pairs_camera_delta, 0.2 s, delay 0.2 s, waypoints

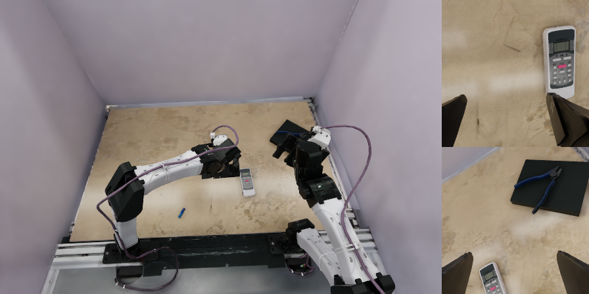R 258 15 837, 16 -53 84, 91 40 8, 94. L 6 107 938, 13 8 99, 99 -9 -12, 95. Camera 945, -2 -56 -83

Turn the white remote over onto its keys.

R: position x=+53 y=-2 z=-2 rotation rx=+0.7 ry=+6.4 rz=+9.4 | L: position x=+57 y=+3 z=+14 rotation rx=-2.7 ry=-5.9 rz=-1.0
